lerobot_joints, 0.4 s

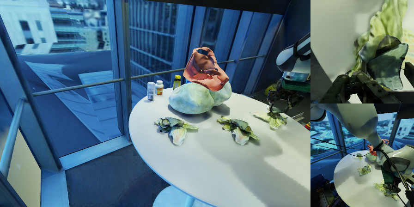R joints -12 42 -24 -102 23 136 9, 540 -370 62, 0 0 -100, 83 55 0, 63. Camera 312 557 444, 73 -48 -48, -53 -85 5
{"j1.pos": -12.1, "j2.pos": 41.8, "j3.pos": -24.3, "j4.pos": -101.6, "j5.pos": 23.2, "j6.pos": 135.5, "j7.pos": 9.1, "grip.pos": 72}

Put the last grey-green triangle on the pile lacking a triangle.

{"j1.pos": -12.2, "j2.pos": 42.2, "j3.pos": -24.3, "j4.pos": -100.7, "j5.pos": 23.2, "j6.pos": 135.1, "j7.pos": 9.2, "grip.pos": 71}
